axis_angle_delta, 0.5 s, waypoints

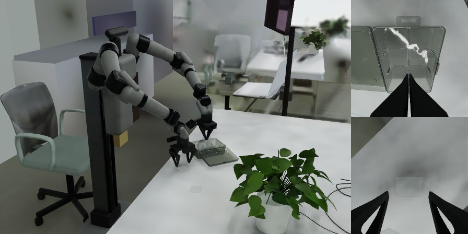R 416 -192 35, 1 0 -100, 58 81 0, 67. L 475 15 88, 2 2 -100, -68 73 0, 1. Camera 904 -1660 829, -32 88 -34, 94 34 0

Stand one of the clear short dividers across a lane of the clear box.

right gripper: 6.8
left position: 0.0 0.1 -0.7; rotation: 0.64 0.26 0.72 0.2; gripper: 0.0
